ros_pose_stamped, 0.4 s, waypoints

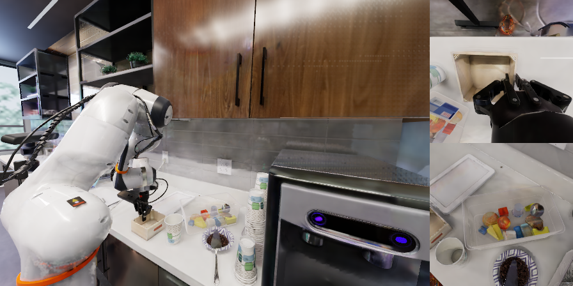R 389 345 42, 0 0 -100, -5 100 0, 19. Camera -71 -410 558, 84 53 -10, 53 -85 2
pose: {position: {x: 0.3889, y: 0.3448, z: 0.0423}, orientation: {x: 0.026, y: -1.000, z: -0.002, w: 0.002}}
gripper: {position: 0.0186}

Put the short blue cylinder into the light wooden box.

pose: {position: {x: 0.3885, y: 0.3434, z: 0.0442}, orientation: {x: 0.026, y: -1.000, z: 0.000, w: 0.002}}
gripper: {position: 0.0510}
